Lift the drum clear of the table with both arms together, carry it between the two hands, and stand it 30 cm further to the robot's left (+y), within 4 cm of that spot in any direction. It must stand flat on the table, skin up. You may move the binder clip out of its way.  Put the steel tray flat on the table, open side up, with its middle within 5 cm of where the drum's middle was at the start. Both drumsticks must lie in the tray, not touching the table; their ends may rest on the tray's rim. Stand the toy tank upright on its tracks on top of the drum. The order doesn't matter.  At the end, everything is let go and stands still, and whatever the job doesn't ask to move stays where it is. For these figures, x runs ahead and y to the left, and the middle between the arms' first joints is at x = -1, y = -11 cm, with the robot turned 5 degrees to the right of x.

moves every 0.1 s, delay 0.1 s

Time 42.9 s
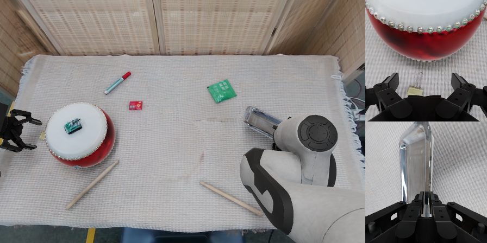C566 R574683315518594530453534419009e542555211 L362703324557582502504500400085e401582259

hold
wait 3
R492495500500499500491
R485489499500498500491
R476483497500496500491
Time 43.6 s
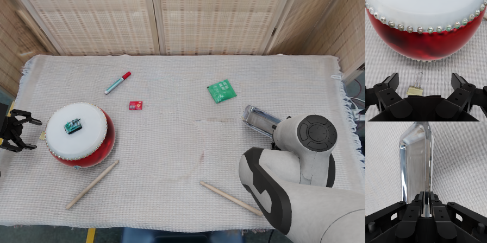C566 R572681316517594530454535418009e540555209 L362703324557582502504500400085e401582259

R472482496499496500491
R470486496499495501491
R469488496499495501491
R469492496500495501491
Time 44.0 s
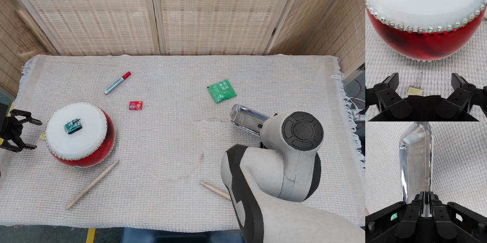C566 R558674314514594531461534415009e532556200 L362703324557582502504500400085e401582259

R468496496500494500491
R467501496500494500491
R468503496500494500491e490503492
R468503496500494500491e490503493
